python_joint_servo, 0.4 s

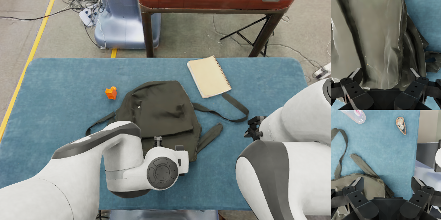R joints 1 -41 -1 -153 0 113 45, 329 -247 307, -1 1 -100, -100 -1 1, 85. L joints 26 2 -58 -156 52 162 -36, 358 19 93, 29 8 -95, -96 0 -29, 81. Camera 216 -19 861, 39 1 -92, 1 -100 -1
right.servo_j([0.016, -0.707, -0.012, -2.677, -0.001, 1.964, 0.791])
right.gripper.move(0.085)
left.servo_j([0.462, 0.027, -1.012, -2.715, 0.909, 2.820, -0.636])
left.gripper.move(0.081)

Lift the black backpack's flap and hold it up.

left.servo_j([0.459, 0.027, -1.011, -2.715, 0.909, 2.820, -0.636])
left.gripper.move(0.022)
